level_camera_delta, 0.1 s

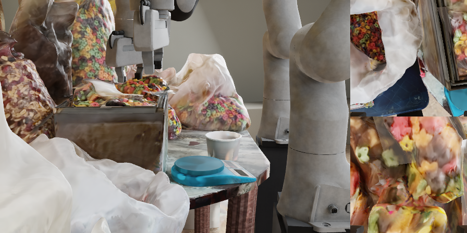R -125 132 1160, -4 100 2, 42 0 91, 76. L -43 75 852, 2 100 1, 13 -1 99, 78. Camera 386, 0 21 98, 100 0 0

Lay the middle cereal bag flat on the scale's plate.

R491517498500501500502
